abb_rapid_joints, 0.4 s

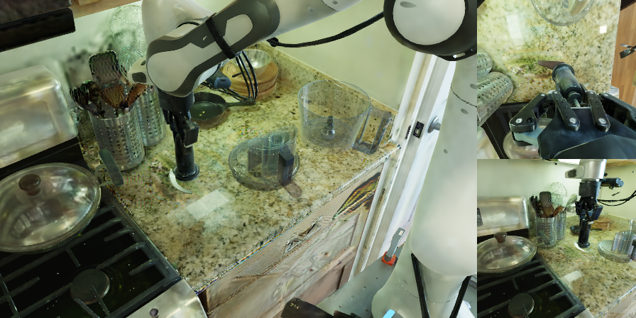R joints 19 6 2 -121 -1 127 -65, 525 193 197, 0 -2 -100, -100 8 0, 41. Camera -137 531 797, 60 -45 -66, -60 -80 0
MoveAbsJ [18.9,6.1,1.6,-120.8,-1.2,127.1,-64.7], vmax, fine, tool0;
g_MoveTo 41.0;

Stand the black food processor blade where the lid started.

MoveAbsJ [18.2,13.5,1.7,-119.7,0.5,132.8,-65.9], vmax, fine, tool0;
g_MoveTo 1.6;
